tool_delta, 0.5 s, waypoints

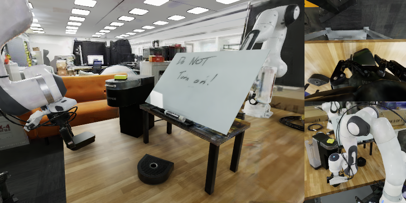R -360 363 599, 20 97 12, -49 0 87, 84. Camera 405, 0 28 96, 100 0 0

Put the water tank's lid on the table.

R489509515501497499504
